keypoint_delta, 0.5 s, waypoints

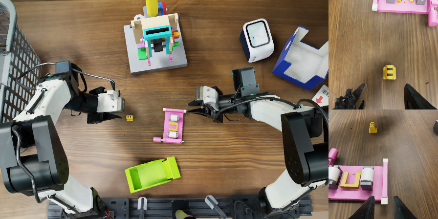R 88 845 260, -87 50 5, 6 0 100, 21. L -148 833 248, 66 75 3, 0 4 -100, 38. Camera 903, 0 96 29, 100 0 0

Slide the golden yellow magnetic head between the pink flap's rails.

R500500500501500505500500496 L503514496508489488510492497
